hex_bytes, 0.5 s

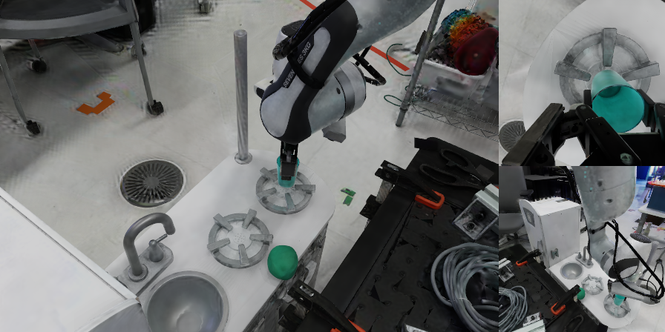R 83 729 660, 0 100 0, -11 0 -99, 48. Camera 813, 0 74 67, 100 0 0

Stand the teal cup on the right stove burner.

7FC804804800800800E73
